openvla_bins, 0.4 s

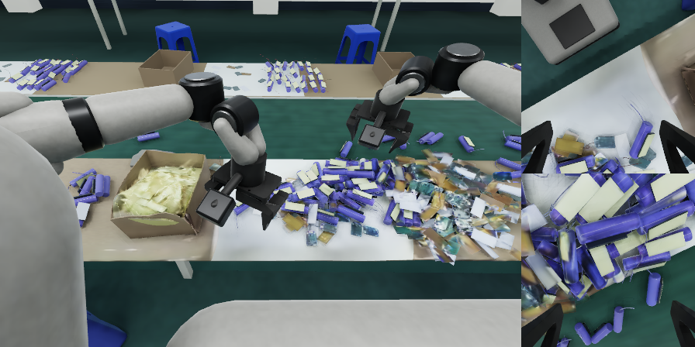R 279 -79 644, 6 62 78, -85 -38 37, 89. L -30 76 486, -9 79 60, -87 -35 33, 89. Base. Camera 526, 0 -70 -72

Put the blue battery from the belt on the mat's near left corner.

128 128 128 128 128 128 253 128 128 128 128 128 128 253 144 129 128
